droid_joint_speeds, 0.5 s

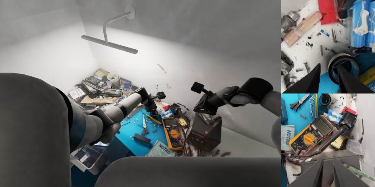R joints 6 73 3 -144 32 58 -37, 433 -204 202, 26 39 -88, 82 -57 -1, 16. L joints -24 3 -38 -63 -23 35 -48, 563 -17 28, 13 -39 -91, -95 -31 -1, 28. Torso joints 720. Base. Camera 65 61 680, 70 0 -71, 1 -100 0

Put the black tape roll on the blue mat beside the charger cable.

[0.00, 0.00, 0.00, 0.00, 0.00, 0.00, 0.00, 0.81, 0.01, 0.00, 0.00, 0.01, 0.00, 0.00, 0.02, 0.68, 0.000, 0.000, 0.000, 0.000]
